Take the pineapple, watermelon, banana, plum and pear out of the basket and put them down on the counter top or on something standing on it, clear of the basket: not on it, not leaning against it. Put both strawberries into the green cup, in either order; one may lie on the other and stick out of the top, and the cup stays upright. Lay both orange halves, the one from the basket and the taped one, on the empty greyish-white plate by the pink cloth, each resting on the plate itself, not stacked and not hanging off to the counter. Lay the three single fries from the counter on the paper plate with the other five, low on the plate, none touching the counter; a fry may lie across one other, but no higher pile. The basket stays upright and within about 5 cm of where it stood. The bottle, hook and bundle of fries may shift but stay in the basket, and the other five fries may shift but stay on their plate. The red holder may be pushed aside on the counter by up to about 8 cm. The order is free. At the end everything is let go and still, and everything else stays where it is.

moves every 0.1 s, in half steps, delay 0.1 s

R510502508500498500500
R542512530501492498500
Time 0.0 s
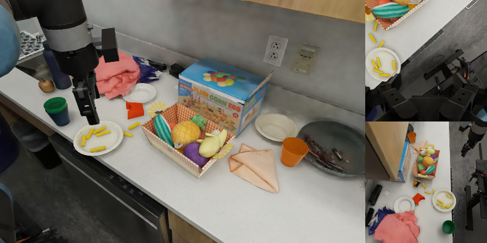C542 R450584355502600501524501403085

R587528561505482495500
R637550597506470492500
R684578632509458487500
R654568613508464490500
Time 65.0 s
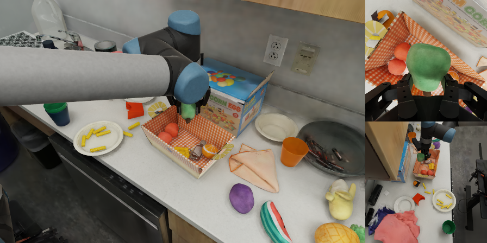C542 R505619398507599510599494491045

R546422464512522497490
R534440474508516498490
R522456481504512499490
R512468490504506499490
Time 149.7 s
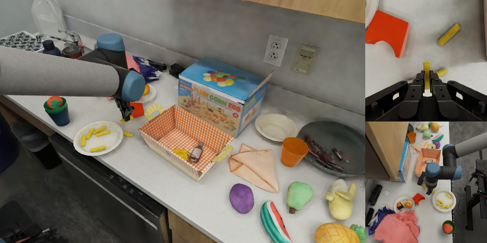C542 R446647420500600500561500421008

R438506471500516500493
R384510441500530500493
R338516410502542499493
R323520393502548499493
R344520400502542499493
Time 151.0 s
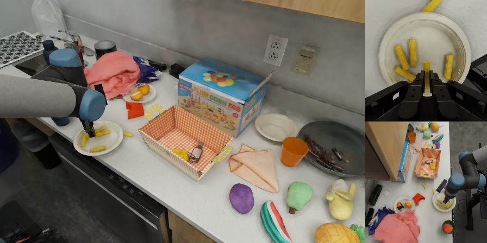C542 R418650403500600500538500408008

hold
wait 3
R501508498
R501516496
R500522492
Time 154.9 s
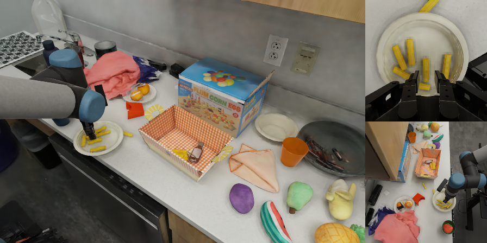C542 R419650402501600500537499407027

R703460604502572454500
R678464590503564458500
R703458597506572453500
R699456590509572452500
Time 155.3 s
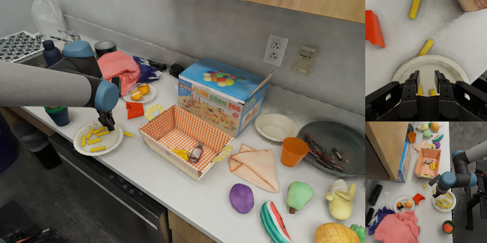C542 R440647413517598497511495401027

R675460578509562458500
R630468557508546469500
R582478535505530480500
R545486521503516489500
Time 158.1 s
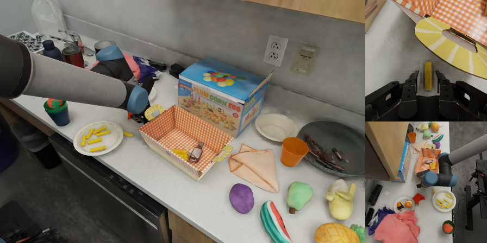C542 R467655422534594495484500401027

R505522495
R503518495
R501514496
R501512496498498501474
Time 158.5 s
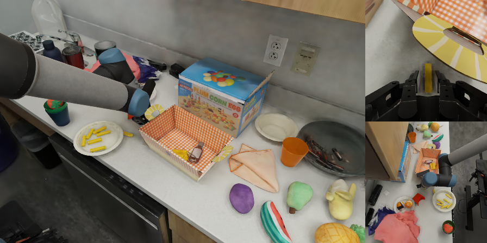C542 R468657422534594495484500401027

R499510496498498501474
R499508496498498501474
R499504498
R499502498500500500485
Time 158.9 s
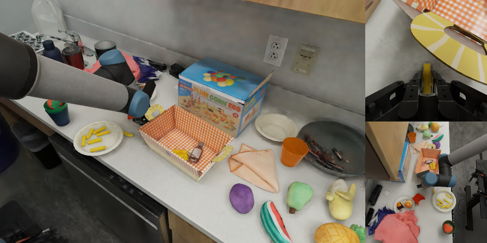C542 R468658422534594495484500401012

R499502498500500500488
R499502498500500500488
R499502498500500500488
hold
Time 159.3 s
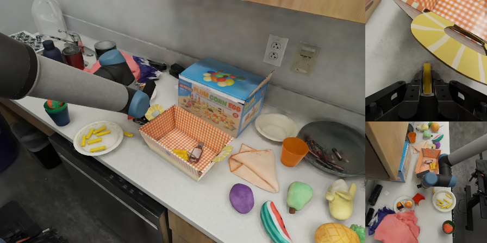C542 R468658422534594495485500401012

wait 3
R492482500
R485462500
R466428497498506501490
R451396495500510500490
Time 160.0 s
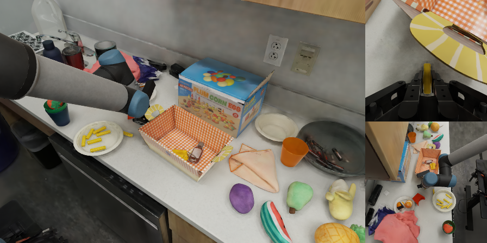C542 R467656421534594494484500401012

R447392490500516500490
R446400486500518500490
R459426488502516499490
R473448491502510499490
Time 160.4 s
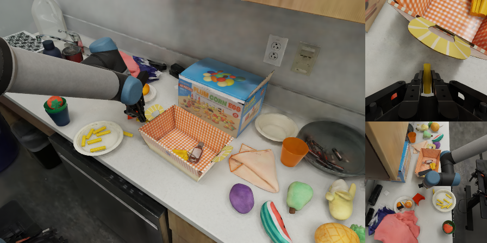C542 R461646420533594492478499402012

R484466496502506499490
R492476500
R496482501
R497486503
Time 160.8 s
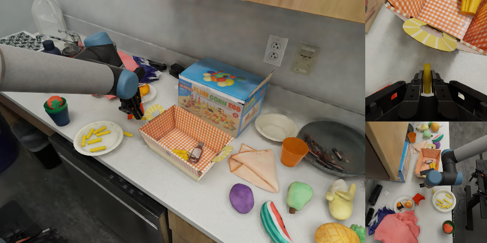C542 R459643419533594491476499403012

R499488502
R499492502
R501494502
hold
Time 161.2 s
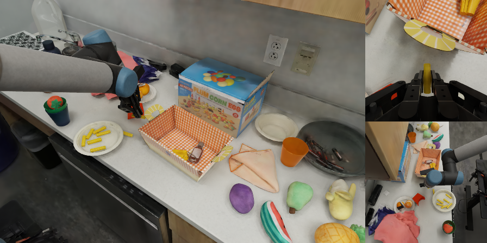C542 R459641419533594492476500403012

hold
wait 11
R493504496500504500490
R474510489500510500490
R446518478501522502490
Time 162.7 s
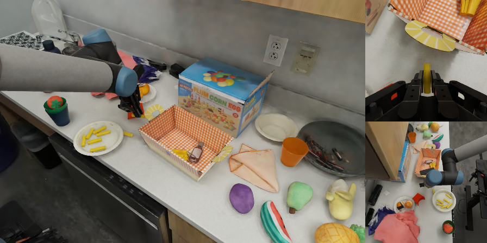C542 R459641419533594492475500403012

R416524465501534502490
R389530452501544502490
R373532440501552502490
R367532431500556500490
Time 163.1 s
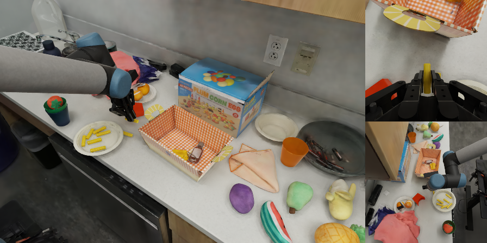C542 R449645415531594487461500408012

R372530428498554499490
R386524432498548499490
R410518444498538499490
R439510461499526498490
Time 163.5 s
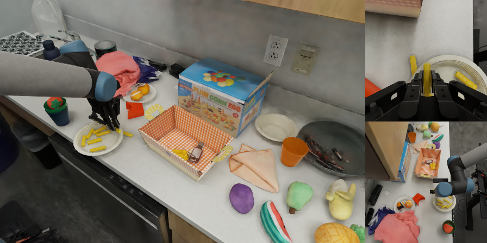C542 R435649407527594480442500418012

R462504475499514498490
R478500487500508500490
R488498493
R493496496
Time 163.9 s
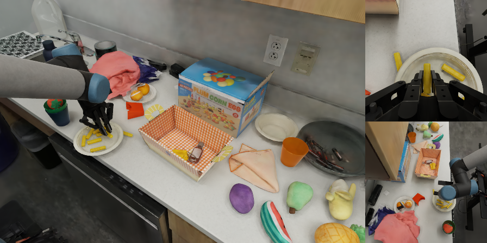C542 R431650404527594478437500422012

R495496497
R495496497
R496496499
hold
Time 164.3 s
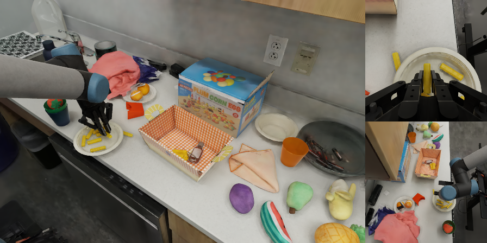C542 R430650404526594478437500423012

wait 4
R502508501
R502516501
R502524501
R502530499
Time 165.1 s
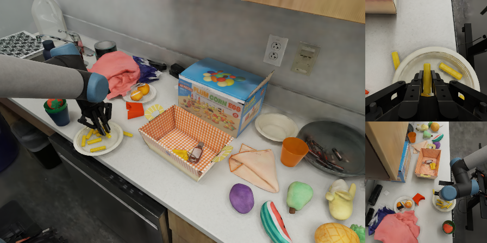C542 R430650404526594478437500423012

R500534500
R500538500
R502534499
R502532499
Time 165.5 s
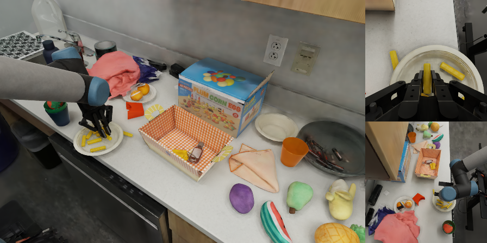C542 R430653404526594478437500423012

R502526499
R502522499
R500516500500500500514
R500514500500500500513
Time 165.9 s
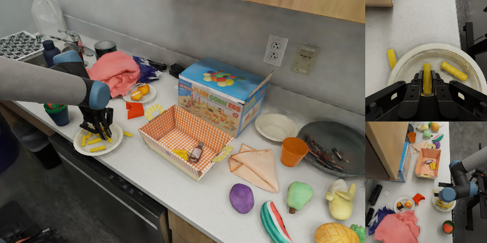C542 R430656404526594478437500422012

R495490505500500500513
R490468509500500500513
R485450513500500500511
R481436516
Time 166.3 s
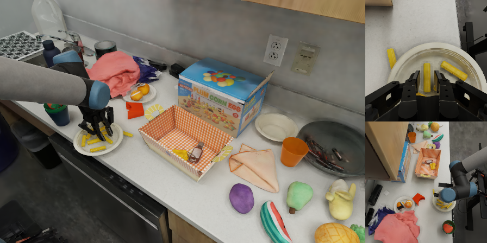C542 R429654405526594478437500422025

R485448514
R491462511
R496478507
R499488504
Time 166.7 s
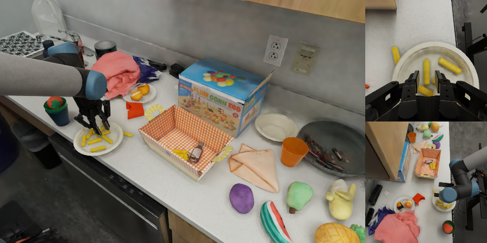C542 R427648406526594478437500422028

R499494502
R501496502
hold
hold
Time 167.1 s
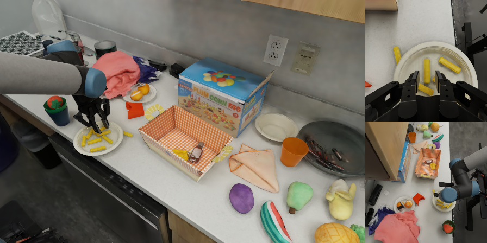C542 R427647406526594478437500422028

R502502501500498500500
R509504504499492504500
R521506507500482508500
R532508512501470512500
R546512516502460516500
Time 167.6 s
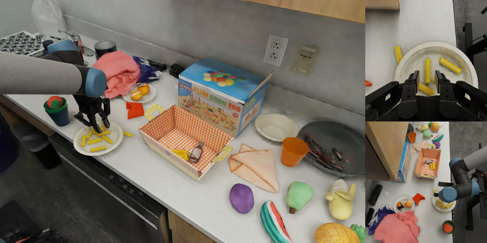C542 R428647407525595480440499420028

R557514519505450517500
R566514521505442519500
R572514520507438519500
R574512519509436516500
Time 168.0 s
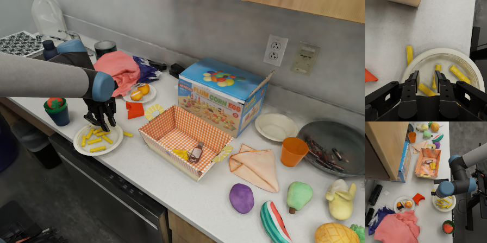C542 R435648410522597487459497409028

R571512518508436514500
R566510515507442510500
R557508511507450509500
R543506507505462505500
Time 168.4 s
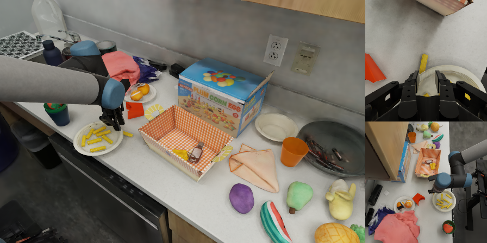C542 R443649412519598495484498401028

R530508502503476503500
R518508499502486501500
R510508497501494502500
R505506496
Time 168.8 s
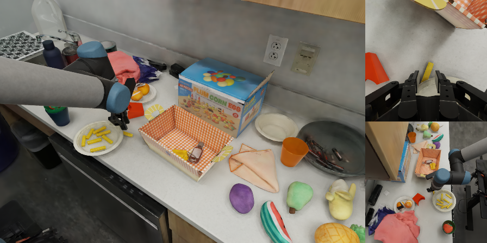C542 R447649413518598499494500400028

R503506497
R501506498
R501506498
R499506498
R499504498
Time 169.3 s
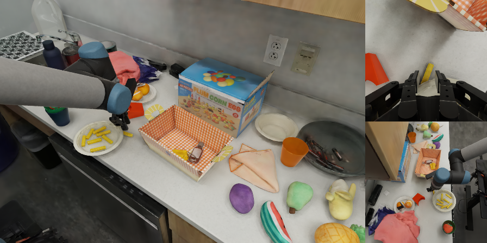C542 R447649412517599499494500400028

hold
hold
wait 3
R504500499502514506500
R509502495503528512500
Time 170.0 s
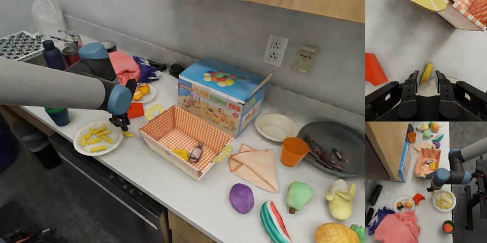C542 R447650412517599499494500400028

R512502492505540519500
R516502491506550523500
R518502491507554525500
R518500491507556527500
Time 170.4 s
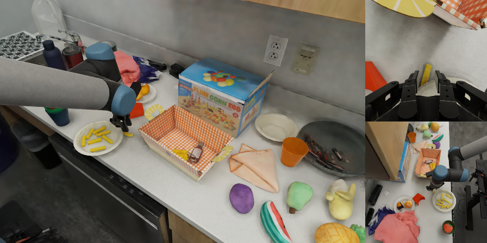C542 R448650411509600499477501403028

R515510494505544519500
R509518495502530514500
R506528498500516508500
R504534499499508504500
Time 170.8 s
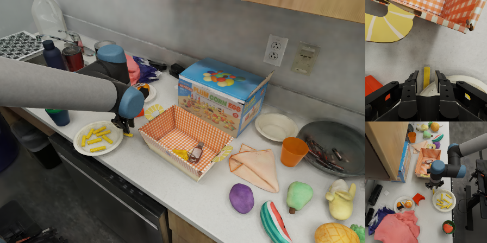C542 R450652410501600500460500408028

R502536499
R502536499
R500532500
R500526500
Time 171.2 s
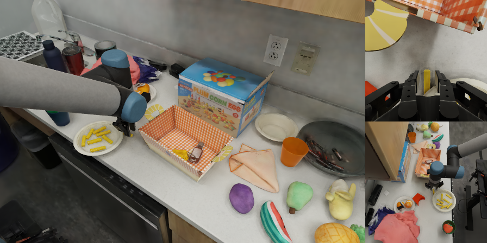C542 R450656410500600499459500409028

R500520500
R500516500
R500510500
R500508500
